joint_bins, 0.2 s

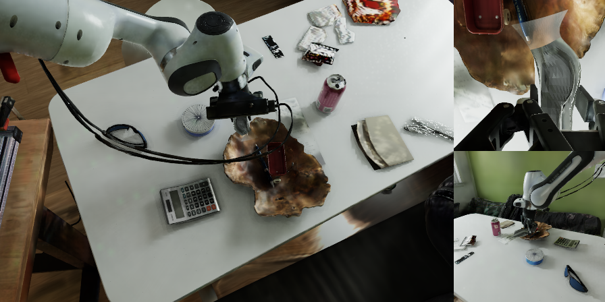R joints 12 45 5 -87 -9 144 -65, 729 193 105, 19 0 -98, -98 7 -19, 44. Camera 648 -308 897, 4 45 -89, 100 -8 0

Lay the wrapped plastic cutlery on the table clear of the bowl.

133 132 128 135 127 123 134 9
